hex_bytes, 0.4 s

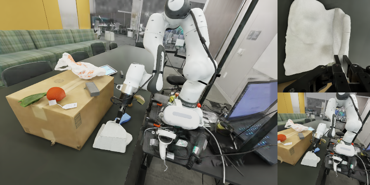R -41 494 452, -20 87 -45, -8 -47 -88, 8. Camera 654, 9 53 84, 99 -16 0

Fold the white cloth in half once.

8515C58106297C5832FF8
